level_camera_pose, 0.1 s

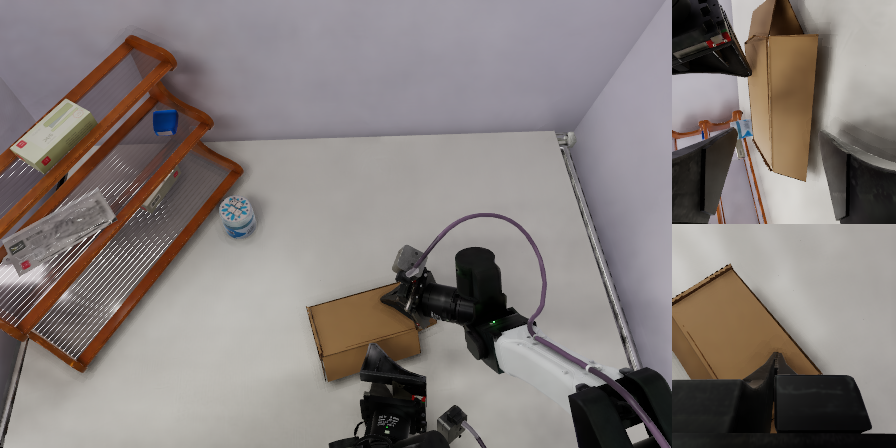R 99 848 293, -84 42 35, 39 0 92, 0. L 81 855 172, 23 42 88, 12 88 -45, 86. Camera 918, 1 89 46, 100 -1 0
R525712323416542535539500592000 L520714293523542588512588455086

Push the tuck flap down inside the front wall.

R525714323417543534539502592000 L520714293523542588512588455087
